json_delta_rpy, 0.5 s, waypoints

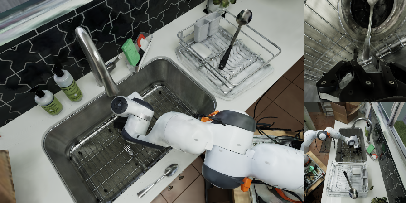R 669 -362 45, -1 -38 -93, 100 -3 0, 43. Camera 514 107 1043, 4 -47 -88, -100 -7 -1

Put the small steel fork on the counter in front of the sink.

{"arm": {"position": {"x": 2.7, "y": 0.3, "z": -0.4}, "rotation": {"roll": 0.4, "pitch": 0.0, "yaw": 0.2}, "grip": 0.00}}
